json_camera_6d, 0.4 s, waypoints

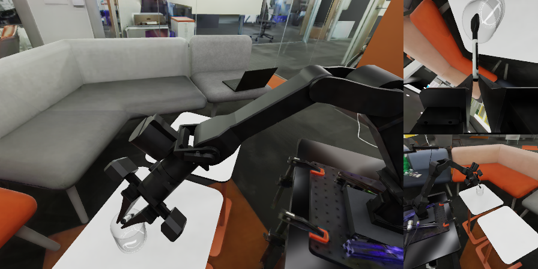R -157 173 399, -70 71 11, 71 70 -6, 7. Camera 574, 6 -80 -60
{"arm": {"position": [-0.157, 0.173, 0.399], "rotation": [0.117, -0.034, 0.993, 0.707, 0.705, -0.059], "gripper": 0.007}}

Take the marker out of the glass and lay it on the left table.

{"arm": {"position": [-0.143, 0.160, 0.395], "rotation": [0.109, -0.158, 0.981, 0.757, 0.653, 0.022], "gripper": 0.000}}
